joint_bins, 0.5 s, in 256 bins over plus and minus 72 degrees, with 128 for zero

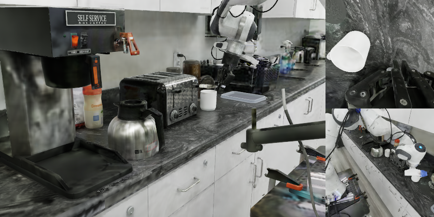R joints 15 37 -46 -106 55 124 -115, 610 -223 119, 18 22 -96, -82 57 -3, 12. Camera -142 989 405, 65 -71 -26, -74 -67 0

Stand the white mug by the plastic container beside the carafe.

113 148 132 161 131 114 142 119
